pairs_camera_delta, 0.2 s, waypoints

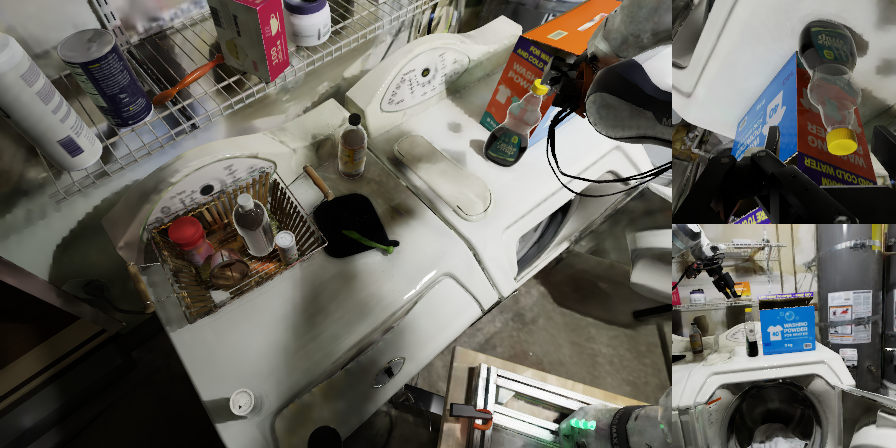R 456 -251 707, 21 7 98, -93 -30 22, 66. Camera 782, 0 -51 -86

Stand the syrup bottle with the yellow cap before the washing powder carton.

position x=-20 y=-42 z=+18 rotation rx=+7.5 ry=+0.5 rz=-1.3 grip=-1
